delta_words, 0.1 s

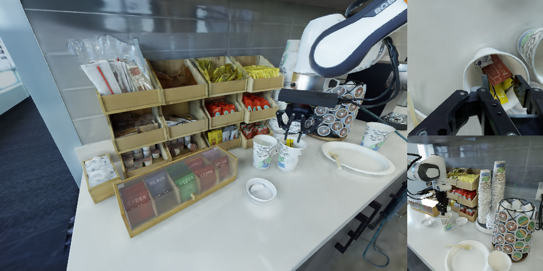R 306 284 500, 0 100 -2, -84 1 54, 36. Camera 418, -1 47 88, 100 2 0

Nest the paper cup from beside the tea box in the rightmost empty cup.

R left 15 up 27 near 11 tipnear 2 ccw 24 tipleft 1 open 41
